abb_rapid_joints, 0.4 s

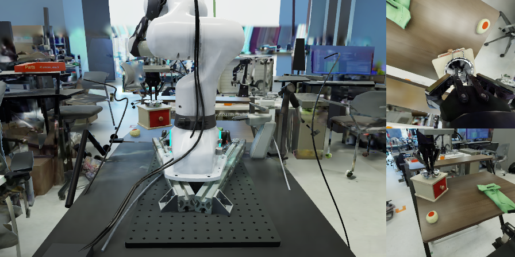R joints 14 56 8 -64 -8 121 4, 729 254 158, 1 0 -100, -32 95 0, 18. Camera -781 -27 413, 96 4 -27, 4 -100 0
MoveAbsJ [14.1,56.1,7.9,-64.2,-8.0,120.8,4.2], vmax, fine, tool0;
g_MoveTo 17.6;

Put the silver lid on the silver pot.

MoveAbsJ [14.2,56.7,7.8,-63.4,-8.2,120.2,3.9], vmax, fine, tool0;
g_MoveTo 31.0;
